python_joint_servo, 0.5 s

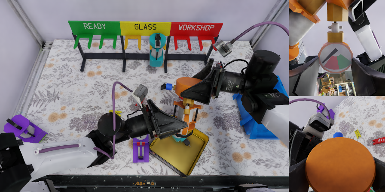R joints 3 79 52 8 -70 19, 306 -119 260, 25 96 -10, 77 -26 -57, 87. L joints -54 93 35 66 19 -87, 191 -94 244, 30 -94 14, -14 10 98, 56. Camera 14 7 708, 50 0 -87, 1 -100 1
right.servo_j([0.058, 1.370, 0.911, 0.144, -1.224, 0.328])
right.gripper.move(0.087)
left.servo_j([-0.939, 1.622, 0.610, 1.156, 0.333, -1.521])
left.gripper.move(0.056)

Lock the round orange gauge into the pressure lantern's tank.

right.gripper.move(0.047)
left.servo_j([-0.941, 1.622, 0.612, 1.168, 0.336, -1.525])
left.gripper.move(0.014)
